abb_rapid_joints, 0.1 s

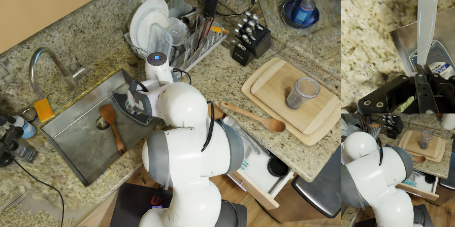R joints -10 17 29 -124 -11 142 -7, 544 188 68, 5 4 -100, -53 85 1, 6. Camera 1 32 1081, 44 8 -90, 18 -98 0
MoveAbsJ [-9.6,17.0,28.6,-124.5,-11.4,142.5,-6.8], vmax, fine, tool0;
g_MoveTo 6.1;

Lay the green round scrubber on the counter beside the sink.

MoveAbsJ [-12.0,25.0,28.3,-114.8,-12.1,139.8,-18.9], vmax, fine, tool0;
g_MoveTo 0.1;
